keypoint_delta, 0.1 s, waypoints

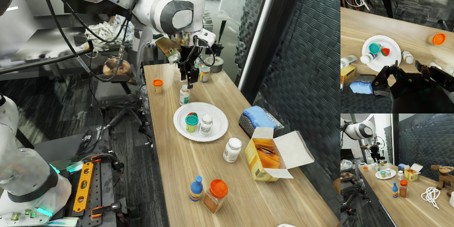R 66 421 614, 2 100 0, -36 0 93, 58. Camera 549, 0 69 72, 100 0 0

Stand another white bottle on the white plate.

R500503516498500494494499503
